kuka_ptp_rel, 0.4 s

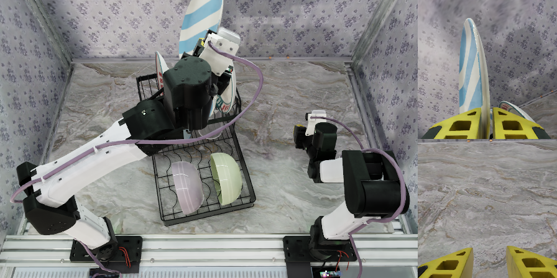R joints -1 89 21 42 -1 1, 377 -308 71, 89 0 -45, 0 -100 -1, 25. L joints -65 87 102 -16 -53 21, 299 2 500, 98 -18 -3, -18 -91 -38, 4. Camera -186 3 947, 51 1 -86, 0 -100 -1

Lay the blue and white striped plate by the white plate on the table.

L: PTP_REL {A1 1.05, A2 -14.23, A3 -14.32, A4 -4.58, A5 -1.15, A6 6.64}
L: GRIP(0.0)
